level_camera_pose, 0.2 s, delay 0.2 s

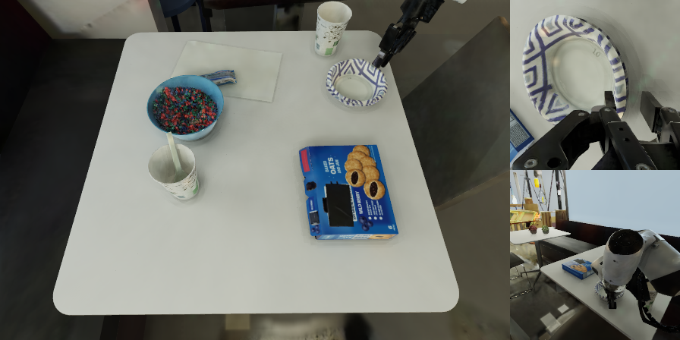R 318 526 572, -38 87 -33, 67 50 55, 32. Camera 580, 0 89 45, 100 0 0
R580631393462587467567550555032

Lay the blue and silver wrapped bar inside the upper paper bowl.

R564622394460588474584546529057
